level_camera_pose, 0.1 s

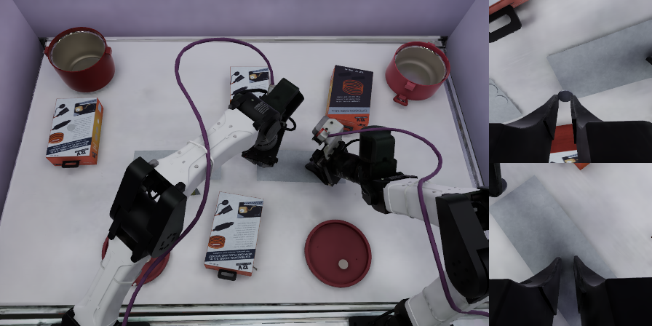R 174 832 384, -67 52 53, 61 -1 79, 16. L 53 809 380, 12 95 28, 94 -2 -35, 18. Camera 854, 2 91 42, 100 -2 0
R543708346433552553561499579016 L513702345512595528594498465018

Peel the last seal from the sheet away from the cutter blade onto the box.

R543708346433553552562501578015 L513699344512595528594498465011
